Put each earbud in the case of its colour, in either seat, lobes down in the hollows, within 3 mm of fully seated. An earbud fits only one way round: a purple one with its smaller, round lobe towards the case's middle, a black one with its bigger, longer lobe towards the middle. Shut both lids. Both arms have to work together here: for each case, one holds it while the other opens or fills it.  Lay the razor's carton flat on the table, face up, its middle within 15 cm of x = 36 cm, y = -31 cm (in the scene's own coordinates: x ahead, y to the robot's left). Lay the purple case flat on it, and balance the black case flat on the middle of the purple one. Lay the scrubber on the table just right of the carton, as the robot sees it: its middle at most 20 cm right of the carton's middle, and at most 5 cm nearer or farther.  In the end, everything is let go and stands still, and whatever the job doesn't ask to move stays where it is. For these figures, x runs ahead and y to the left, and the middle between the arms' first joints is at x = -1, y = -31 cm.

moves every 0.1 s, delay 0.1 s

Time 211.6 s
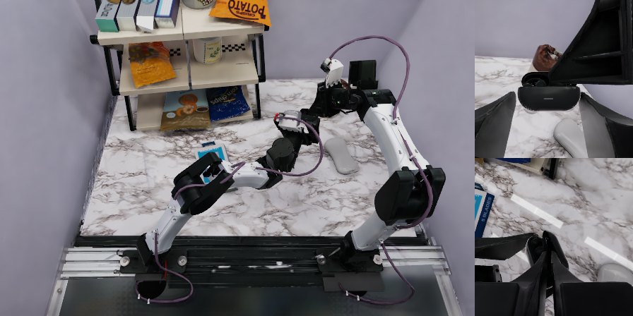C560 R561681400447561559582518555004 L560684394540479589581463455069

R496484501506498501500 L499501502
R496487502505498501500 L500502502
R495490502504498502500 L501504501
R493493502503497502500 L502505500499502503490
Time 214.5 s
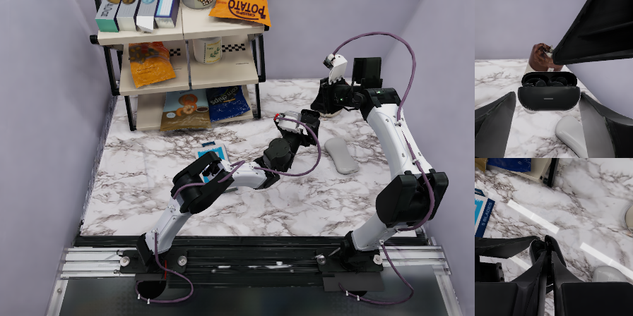C560 R562675400447557563582514556004 L560685394549476584579470446069

R518492516509505497500 L497496504518512507490
R526497516510505497500 L499499501518513507490
R532500513510505496500 L501504500518513508490
R528503512511504496500 L501508500517513509490
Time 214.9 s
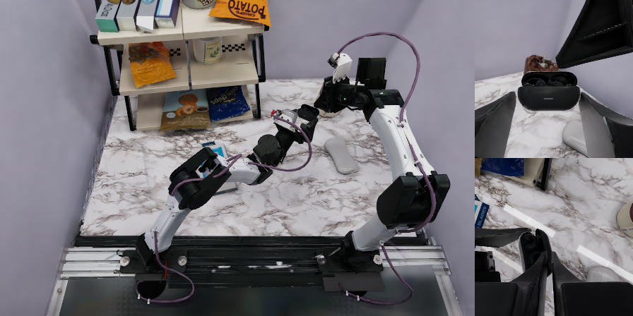C560 R567677402451556567584513552004 L559681395560466572572483433069

R520501514513503496500 L501512502517513509490
R510502514514502496500 L501518502512509508490
R506502515514502495500 L502522503507506506490
R506498514513502495500 L503525503503503505490
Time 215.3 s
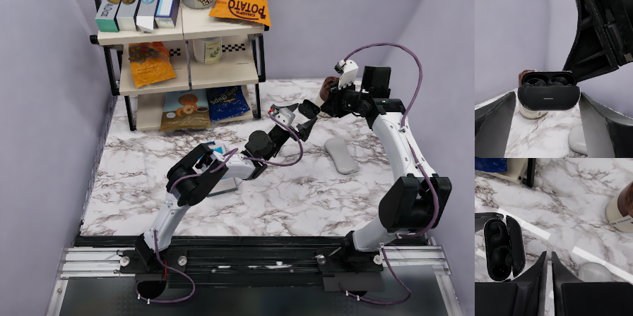C560 R571682402453554570586510550004 L559678395568459560565496424069

R504495513512501496500 L503526503501501504490
R503493512510501496500 L501526505500499504490
R502495510509501497500 L500526507499498504490
R502495509508501497500 L500525507498498504490
